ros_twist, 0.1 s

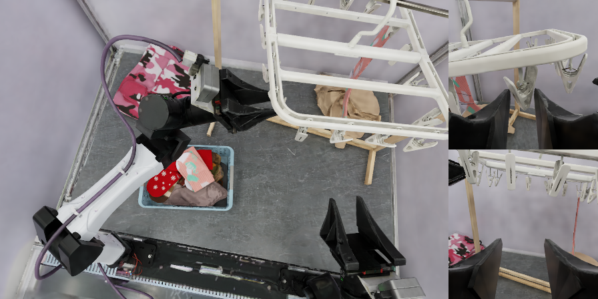R 214 -228 389, 85 23 47, 26 -97 1, 48. L 365 -54 462, 19 -91 38, -98 -20 1, 25. Camera 149 0 858, 28 5 -96, 17 -99 0

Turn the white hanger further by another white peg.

right_twist: {linear: {x: 0.000, y: 0.000, z: 0.000}, angular: {x: 0.00, y: 0.00, z: 0.00}}
right_gripper: {position: 0.048}
left_twist: {linear: {x: -0.073, y: -0.108, z: -0.002}, angular: {x: -0.07, y: -0.02, z: 0.37}}
left_gripper: {position: 0.015}
